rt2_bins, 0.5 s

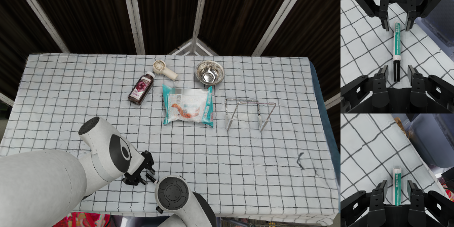R 246 -51 40, 0 0 -100, -82 57 0, 36. L 306 38 41, -31 -44 -84, -82 57 1, 36. Camera 240 -38 856, 37 0 -93, 4 -100 1

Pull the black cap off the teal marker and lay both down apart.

0 129 128 118 128 128 128 148 127 126 118 128 128 128 148
